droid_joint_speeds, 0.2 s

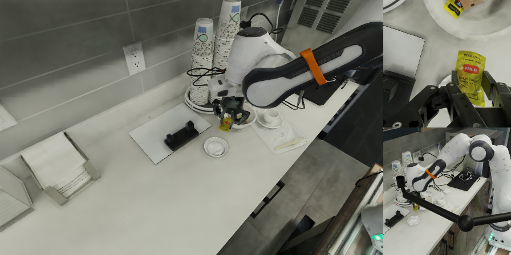R joints 24 18 -6 -120 0 139 -92, 563 182 89, 3 0 -100, -93 -36 -3, 36. Camera 269 607 620, 50 -43 -75, -63 -78 3

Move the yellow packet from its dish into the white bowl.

[-0.13, -0.05, -0.10, -0.11, 0.01, 0.17, 0.11, 1.00]
